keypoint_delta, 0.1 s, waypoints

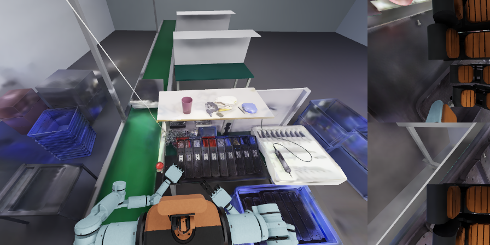R 202 1175 366, -5 89 44, 31 44 -85, 145, tips -79 -43 124, -126 -204 92, -100 -217 87, -14 -82 62, 5 -92 53. L -46 1172 519, -11 96 26, 26 -23 94, 11, tips -72 86 97, -69 107 103, -45 113 101, -12 83 62, 8 92 53. Camera 1219, 0 73 69, 100 0 0

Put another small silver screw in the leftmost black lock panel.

R500500501499498503501502495t500500500m500500499l500500500 L503499504506500501503502492t500500500i500500500m500500500r500499499l500500500
